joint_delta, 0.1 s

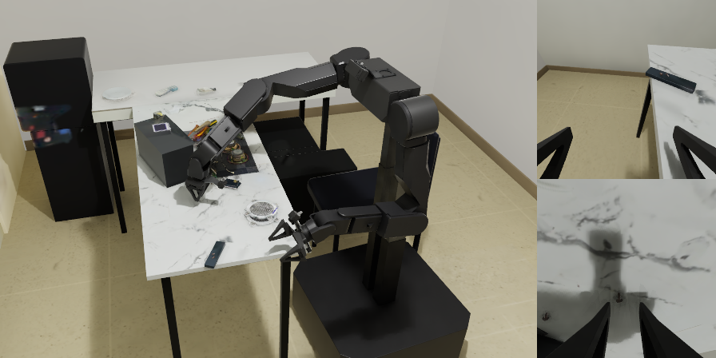R joints -78 8 120 -34 26 53 -34, 605 -181 29, 8 -7 -99, 63 78 0, 29. L joints -3 -4 2 104 6 -1 -32, 449 233 75, 94 0 -35, 1 -100 2, 99. Camera 905 1429 1213, -28 -78 -56, -94 34 0

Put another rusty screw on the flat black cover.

R519509446510565504489501 L498498502500503499502500
